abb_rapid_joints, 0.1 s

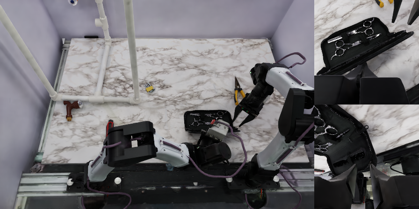R joints -5 98 67 -73 -10 37, 216 -270 93, -23 21 -95, -69 -73 1, 28. L joints -85 117 64 16 -52 -29, 168 -154 69, 83 -42 -37, -46 -89 -1, 0. Camera -193 82 942, 50 -2 -86, -2 -100 1
T_ROB_R: MoveAbsJ [-5.3,98.1,66.9,-73.0,-10.1,36.9], vmax, fine, tool0;
T_ROB_R: g_MoveTo 28.2;
T_ROB_L: MoveAbsJ [-84.7,116.9,64.2,16.3,-52.1,-29.4], vmax, fine, tool0;
T_ROB_L: g_MoveTo 0.0;

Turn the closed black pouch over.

T_ROB_R: MoveAbsJ [-11.4,94.6,63.9,-68.8,-10.5,45.6], vmax, fine, tool0;
T_ROB_R: g_MoveTo 28.0;
T_ROB_L: MoveAbsJ [-81.3,115.8,66.9,16.8,-54.5,-26.8], vmax, fine, tool0;
